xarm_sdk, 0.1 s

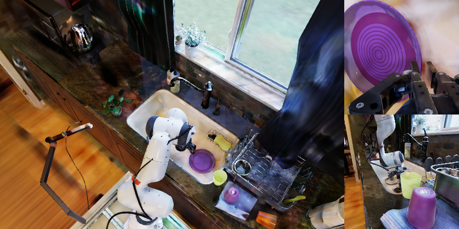R 515 108 -197, -4 -52 -85, 5 85 -53, 16. Camera -128 -277 1429, 40 36 -84, 67 -74 0
arm.set_servo_cartesian([514.7, 107.7, -196.9, -148.2, -0.4, 176.3])
arm.set_gripper_position(158)

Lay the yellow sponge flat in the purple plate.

arm.set_servo_cartesian([518.5, 120.5, -154.0, -149.8, 1.3, 171.6])
arm.set_gripper_position(166)
